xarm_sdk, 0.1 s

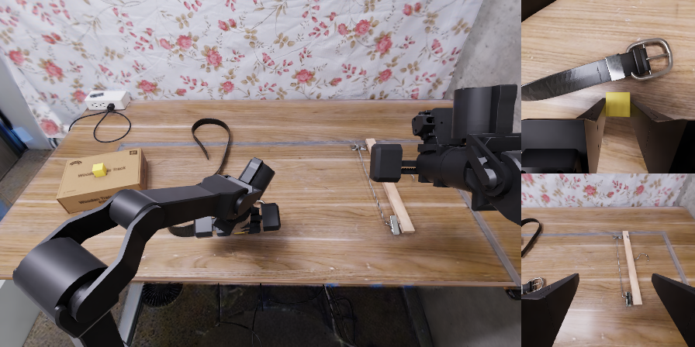R 342 -241 258, 77 0 -64, -1 -100 -2, 86. L 342 91 36, 40 6 -92, 11 -99 -2, 22. Camera -45 27 636, 68 1 -73, 1 -100 -1
right.set_servo_cartesian([341.5, -241.5, 257.6, -178.6, -50.3, -1.6])
right.set_gripper_position(847)
left.set_servo_cartesian([342.1, 91.1, 36.1, -178.8, -23.6, 5.9])
left.set_gripper_position(217)

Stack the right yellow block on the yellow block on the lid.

right.set_servo_cartesian([341.5, -241.4, 257.6, -178.6, -50.3, -1.6])
right.set_gripper_position(849)
left.set_servo_cartesian([341.9, 91.1, 52.0, -179.0, -23.7, 6.1])
left.set_gripper_position(148)
